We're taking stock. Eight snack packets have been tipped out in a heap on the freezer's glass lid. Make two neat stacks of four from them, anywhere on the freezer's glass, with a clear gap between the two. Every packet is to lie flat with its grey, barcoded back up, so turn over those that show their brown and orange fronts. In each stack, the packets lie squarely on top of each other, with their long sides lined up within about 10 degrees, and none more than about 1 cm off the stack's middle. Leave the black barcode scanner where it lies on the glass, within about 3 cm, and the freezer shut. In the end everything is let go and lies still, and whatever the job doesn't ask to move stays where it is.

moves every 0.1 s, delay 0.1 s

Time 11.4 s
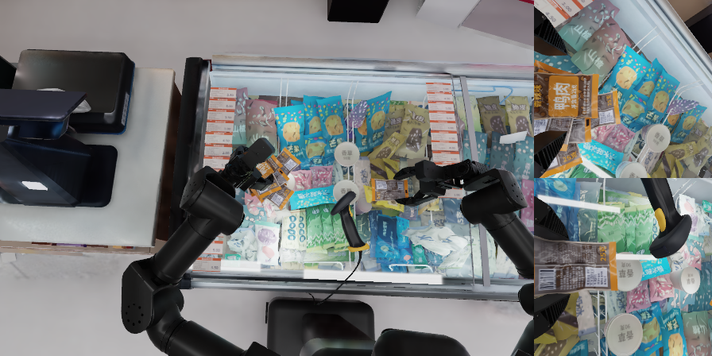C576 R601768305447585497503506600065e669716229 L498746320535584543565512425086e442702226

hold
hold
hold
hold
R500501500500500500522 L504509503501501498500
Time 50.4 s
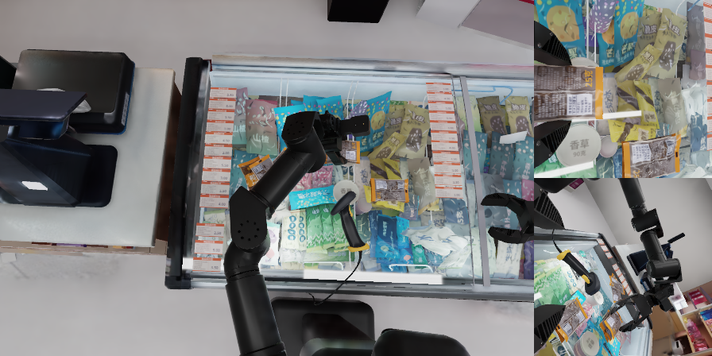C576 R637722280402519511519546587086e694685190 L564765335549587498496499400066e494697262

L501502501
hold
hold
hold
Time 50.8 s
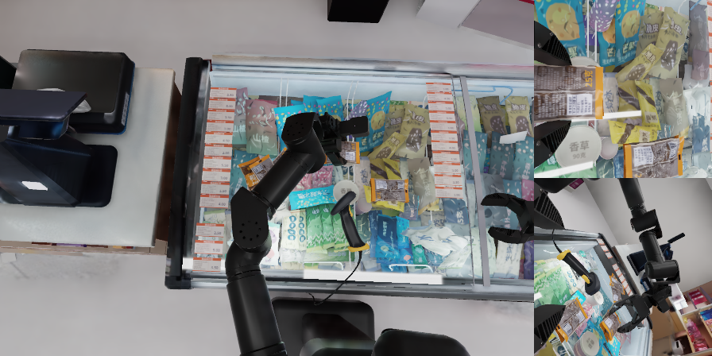C576 R637722280402519511519546587086e694685190 L564765336549587498496500400066e495698261

hold
L501500500500500500521
L500500500500500500521
L500500500500500500516
L500500500500500500507
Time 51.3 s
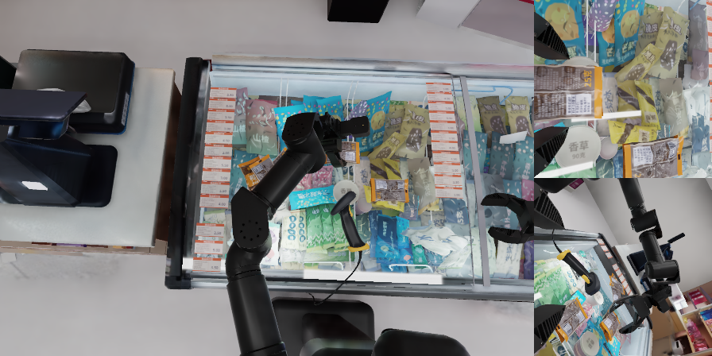C576 R637722280402519511519546587086e694685190 L564765336549587498496500400085e495698261

hold
hold
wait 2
L496488499500502500500
L492476497500503500500
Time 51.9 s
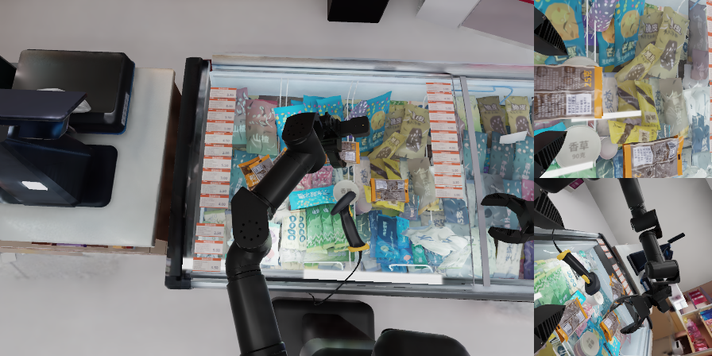C576 R637722280402519511519546587086e694685190 L563764335549587496495499400086e493697261

L477472494502508502500
L464475489502514503500
L450484486502517504500
L444491484502520505500
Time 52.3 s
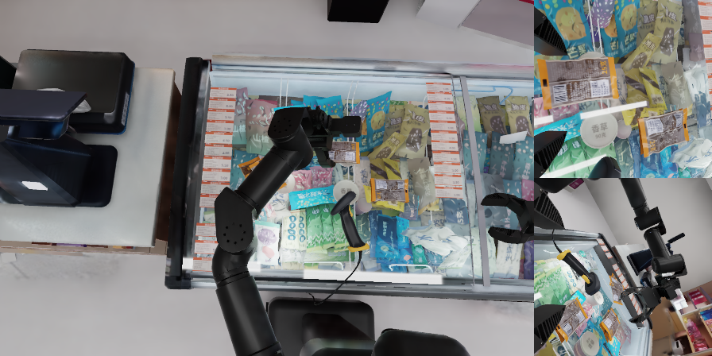C576 R637722280402519511519546587086e694685190 L552755331546588491480501402086e485693260

L442496483502521506500
L442497483502520505500
L441497483502519505500e477503490
L440496484502519505500
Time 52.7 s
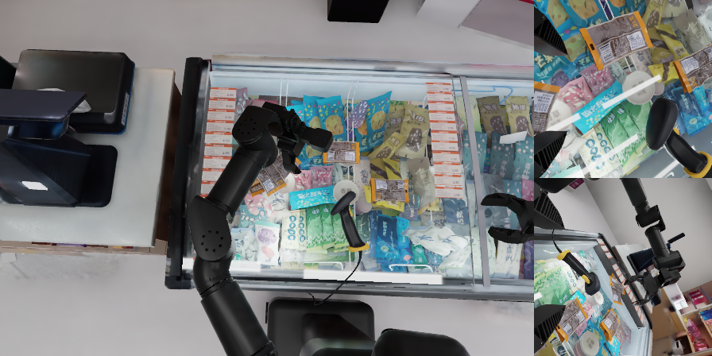C576 R637722280402519511519546587086e694685190 L524753323532593480447500415086e474691256

L447496484502519504500
L449497486502517504500
L464498490501512503500
L477499495501507502500
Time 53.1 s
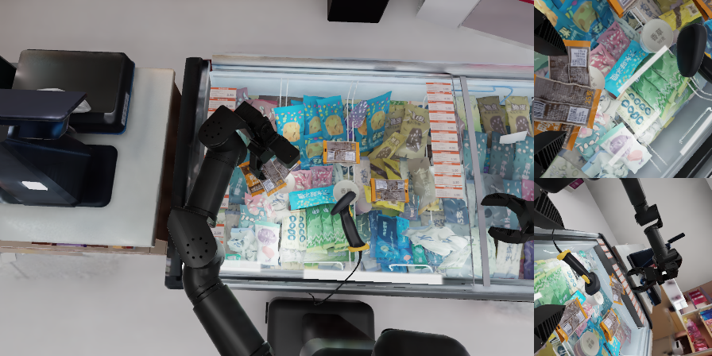C576 R637722280402519511519546587086e694685190 L504752316521595475428498431086e468691253

L491499498501503500500
L497500500e499495500
Le500495501
hold
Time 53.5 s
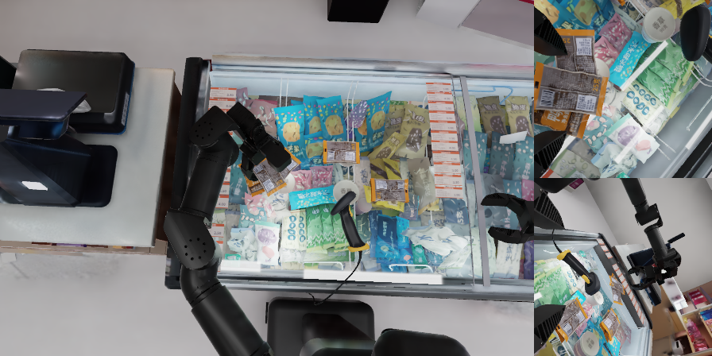C576 R637722280402519511519546587086e694685190 L502752316520595475426499433086e467691253

hold
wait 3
L502509497504505501500
L503518496508510501500
L503526494508511501500
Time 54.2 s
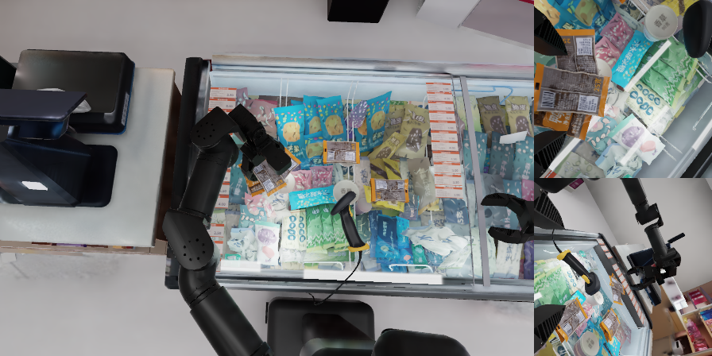C576 R637722280402519511519546587086e694685190 L503755316518596481421502438086e466691252

L503532494507510501500
L502528495504507501500
L501522497501503501500
L500514499
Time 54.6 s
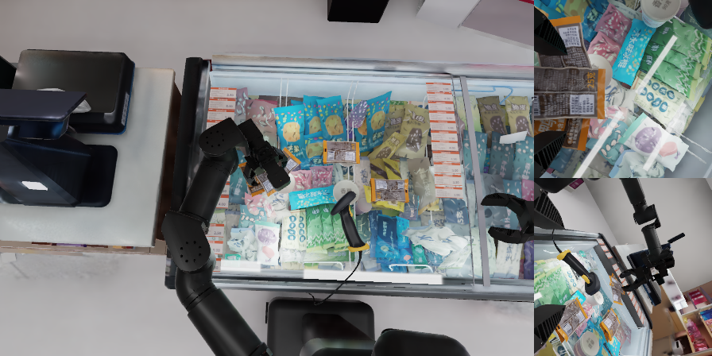C576 R637722280402519511519546587086e694685190 L504765315515598486416506446086e464693251

L500508499
L499503500
hold
hold
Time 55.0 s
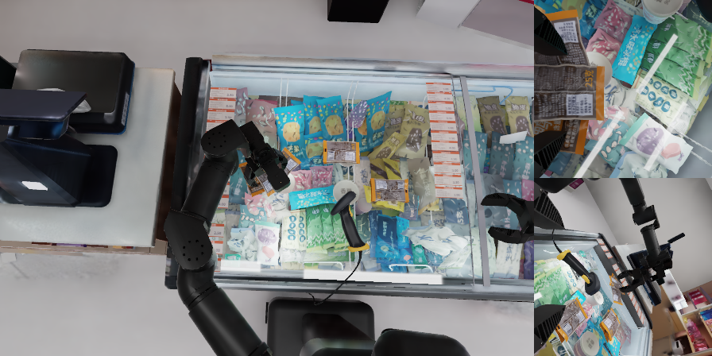C576 R637722280402519511519546587086e694685190 L503767315515598486416505446086e465694251

hold
hold
L501501499500500500471
L501501499500500500471
L500501500500500500476
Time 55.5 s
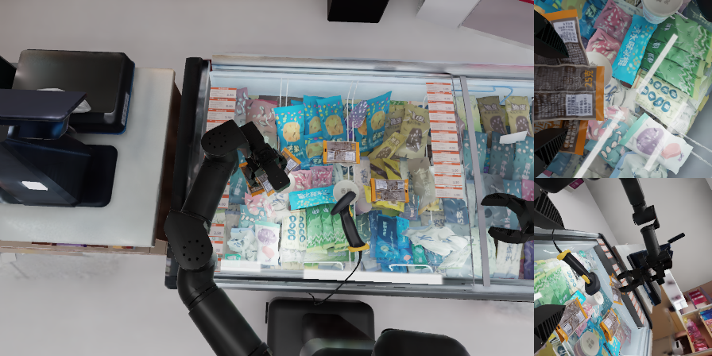C576 R637722280402519511519546587086e694685190 L504767314515598486416505447066e465694251

L499500500500500500490
L500500500500500500491
L500500500500500500491
L500500500500500500492
L503485501500499500490
L505469501500498500490
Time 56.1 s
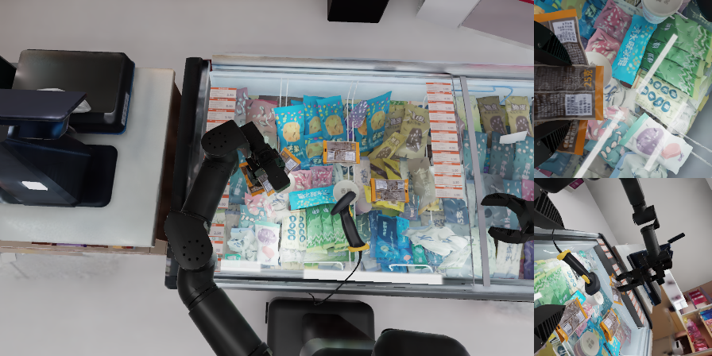C576 R637722280402519511519546587086e694685190 L504766314515598485416504446066e465693251

L523465509500491498490
L539470515499483497490
L555483518498478497490
L564492521498474497490
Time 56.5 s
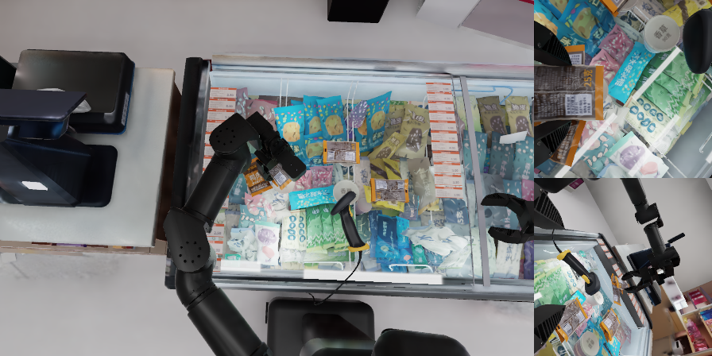C576 R637722280402519511519546587086e694685190 L517755320521597488432505427066e468690253

L568497521497473497490
L567497521497473497490
L566497522497473496490
L565498522497472496490e553508515
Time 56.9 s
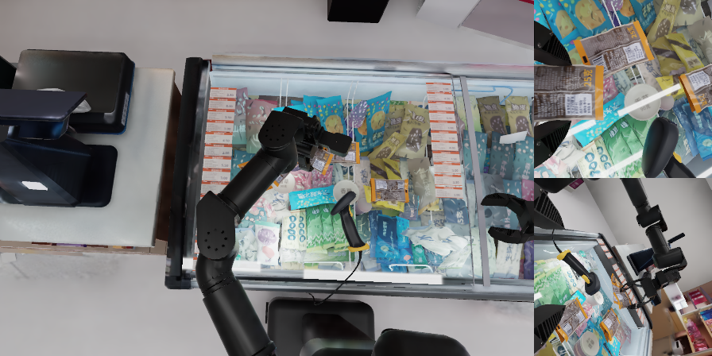C576 R637722280402519511519546587086e694685190 L545755329529595494468504405066e482691259

L554505518497477497490e551511510
L546511513497482497490
L523517509498489499490
L509520503499496499490
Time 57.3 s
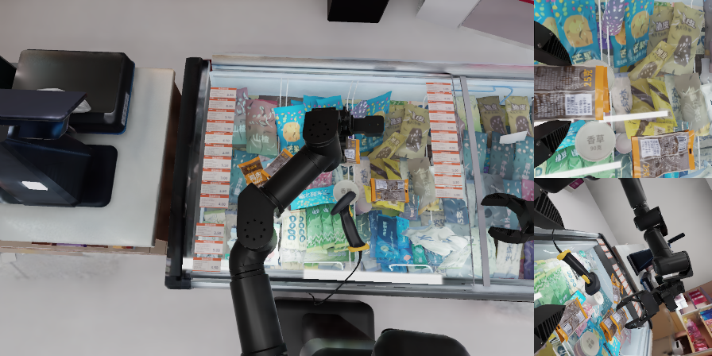C576 R637722280402519511519546587086e694685190 L564759335533594499493502400066e499694262

L500516502
L501509500
L502502500
hold
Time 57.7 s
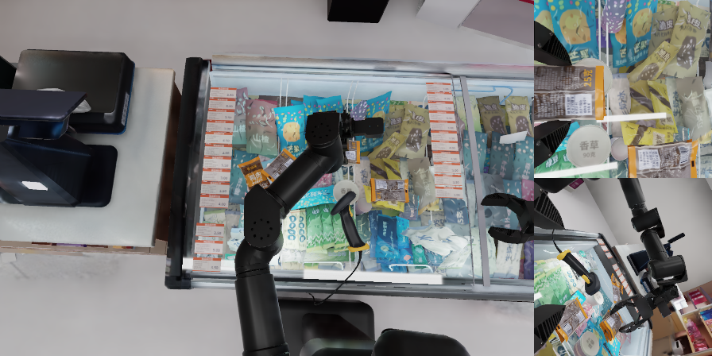C576 R637722280402519511519546587086e694685190 L564764336533594499495501400066e501696262

hold
hold
hold
L501499500500500500521
L501499500500500500521
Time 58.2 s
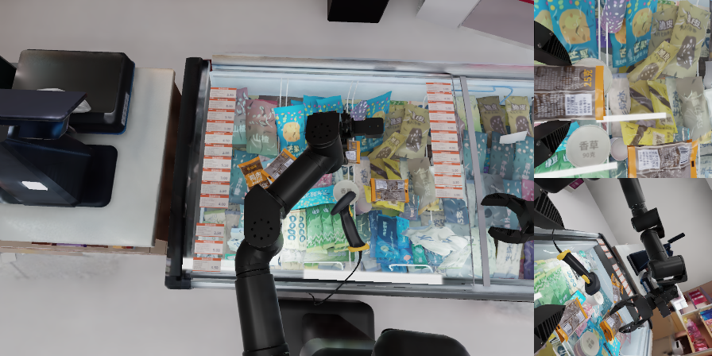C576 R637722280402519511519546587086e694685190 L564764336533594499495501400068e501696262

L500499500500500500516
L500500500500500500507
hold
hold
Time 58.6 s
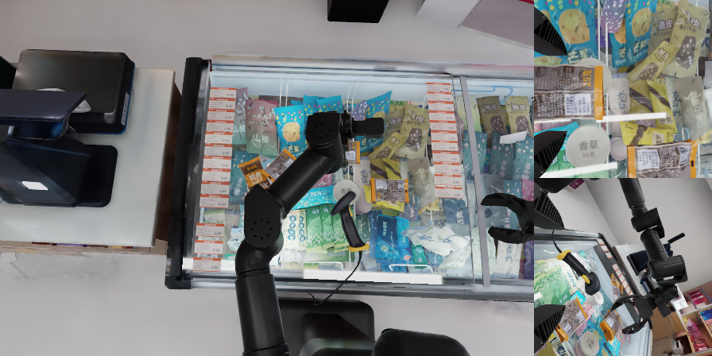C576 R637722280402519511519546587086e694685190 L564764336533594499495501400086e501696262

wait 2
L495488499501498500500
L491477498501495500500
L476475495502488499500
L464480491503482498500
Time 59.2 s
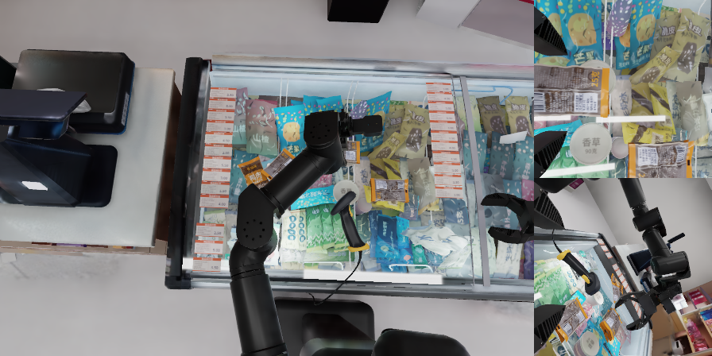C576 R637722280402519511519546587086e694685190 L560758335533594503502502400086e495695262

L450490486503477497500
L447497482503474497500
L444501481503473497500
L446500481503474497500
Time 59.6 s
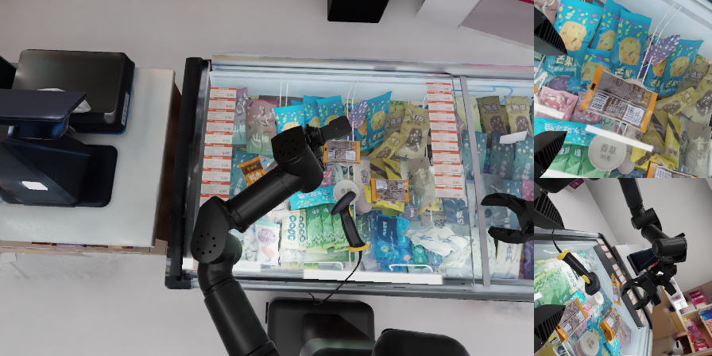C576 R637722280402519511519546587086e694685190 L535754330531592522543507410086e472699254

L448501482503475497500
L451501484503476496500
L459499489502481498500
L466499492501484499500e477496483
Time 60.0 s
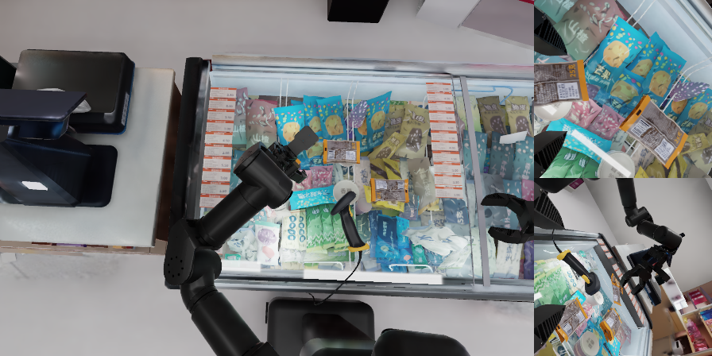C576 R637722280402519511519546587086e694685190 L518755324526590535569508428086e461704246

L481499496501492499500
L495500500
hold
hold
